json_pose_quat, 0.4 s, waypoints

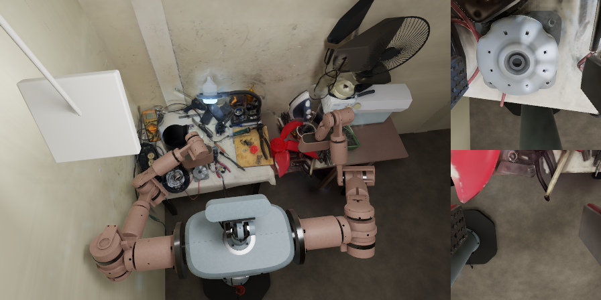R 429 -425 106, 3 -3 -100, 0 -100 3, 82. L 443 127 53, 0 0 -100, 16 -99 0, 82. Camera -134 34 1344, 46 -3 -89, -11 -99 -2
{"right": {"position": [0.429, -0.425, 0.106], "rotation": [0.014, 1.000, -0.002, 0.015], "gripper": 0.082}, "left": {"position": [0.443, 0.127, 0.053], "rotation": [0.002, -0.997, -0.079, 0.000], "gripper": 0.082}}

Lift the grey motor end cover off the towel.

{"right": {"position": [0.430, -0.425, 0.106], "rotation": [0.014, 1.000, -0.001, 0.016]}, "left": {"position": [0.444, 0.133, 0.039]}}
